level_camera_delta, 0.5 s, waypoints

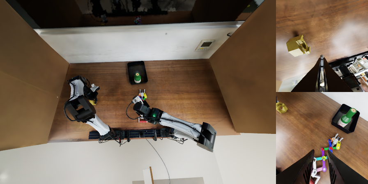R -12 738 194, -35 71 61, 78 -14 61, 32. L -372 801 241, 17 95 -26, 97 -21 -13, 7. Camera 910, -1 93 37, 100 1 0

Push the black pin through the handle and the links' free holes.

R479515498514486493499 L569482504493477496493
